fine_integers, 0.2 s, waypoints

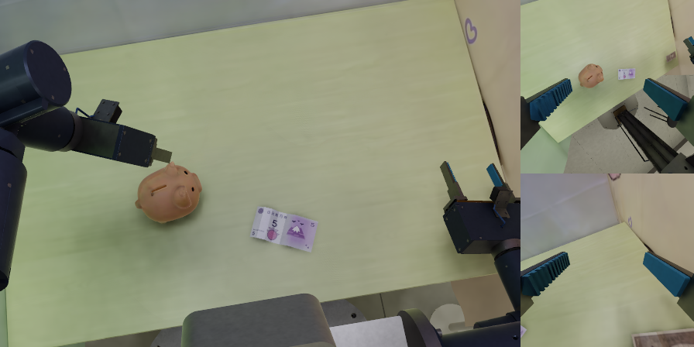R 311 -423 131, 94 2 -35, -10 -95 -31, 92. L 374 130 336, 10 -37 -93, -44 -85 29, 92. Camera 70 -3 1178, 27 -5 -96, -16 -99 0
31077,-42262,13143,-23988,3888,-16561,9174,37422,12981,33599,27199,-6013,2508,9170

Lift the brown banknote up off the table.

31198,-42327,13337,-23980,3899,-16564,9174,36061,10561,34204,27075,-4483,1625,9171
